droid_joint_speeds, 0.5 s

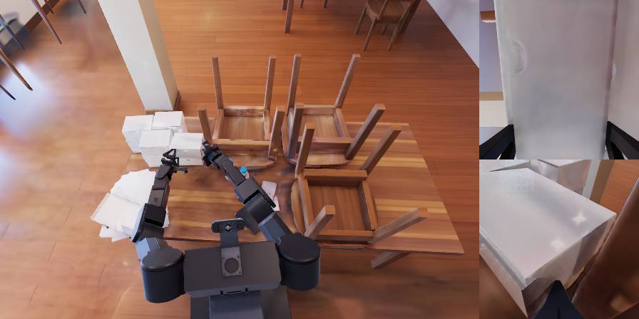R joints -53 -11 32 -32 -13 10 14, 684 126 187, 75 56 -36, 62 -78 8, 0. L joints 40 -23 -31 45 -53 10 17, 683 279 180, 94 -33 -4, -4 0 -100, 70. Camera -180 -24 1324, 57 -3 -82, -8 -100 -2

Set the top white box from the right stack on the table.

[-0.01, 0.03, 0.05, -0.14, -0.07, -0.04, 0.14, 1.00, 0.00, -0.05, 0.00, 0.16, 0.02, -0.13, -0.05, 0.33]
